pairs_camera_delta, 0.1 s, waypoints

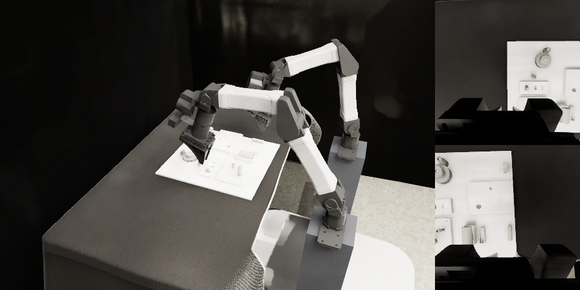R 198 -76 1469, -27 72 64, 44 -50 75, 43. L -46 48 1221, -28 73 62, 40 -50 77, 26. Camera 819, 0 -85 -53

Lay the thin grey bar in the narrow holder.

R: position x=+0 y=+10 z=+25 rotation rx=-1.1 ry=-3.3 rz=-0.1 grip=-10 | L: position x=+0 y=+0 z=+0 rotation rx=+0.2 ry=+0.2 rz=+0.4 grip=+1
